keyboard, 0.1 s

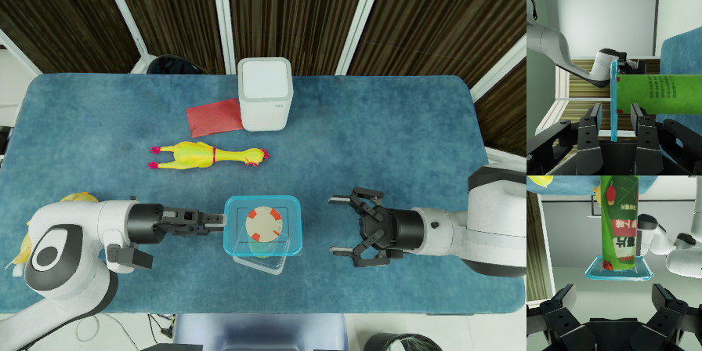R 137 584 142, -100 -6 6, -6 0 -100, 85. L -76 579 142, 100 -5 0, 5 100 0, 35. Camera 840, 1 93 38, 100 -1 0

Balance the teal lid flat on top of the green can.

R> x1 L> a13 r2 w1 z6
